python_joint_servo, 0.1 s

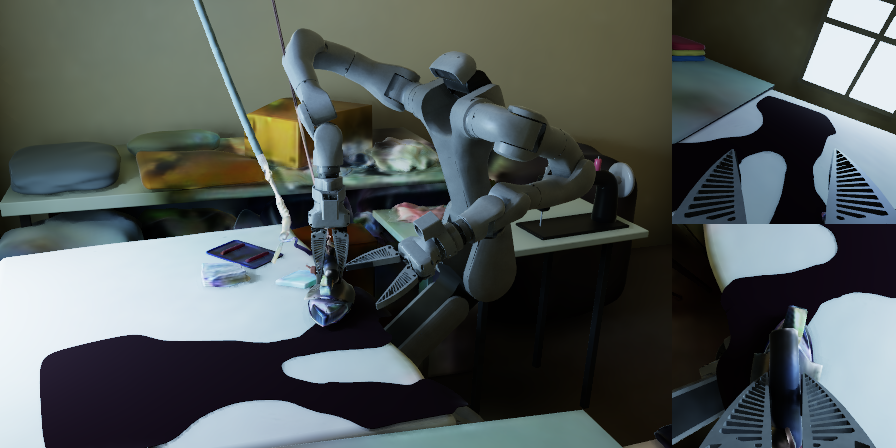R joints 49 -22 -120 -119 131 -50 -21, 208 25 109, 5 15 -99, 94 -34 -1, 40. L joints 141 -18 -9 -168 -16 31 -12, 222 258 174, 94 0 -35, 11 -94 31, 119. Base. Camera 814 1510 820, -36 -87 -34, -92 39 0
right.servo_j([0.849, -0.382, -2.095, -2.069, 2.287, -0.880, -0.373])
right.gripper.move(0.040)
left.servo_j([2.456, -0.310, -0.156, -2.925, -0.287, 0.532, -0.201])
left.gripper.move(0.119)
base.move(0.000, 0.000, 0.000)

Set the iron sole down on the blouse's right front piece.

right.servo_j([0.833, -0.380, -2.098, -2.068, 2.275, -0.871, -0.377])
right.gripper.move(0.000)
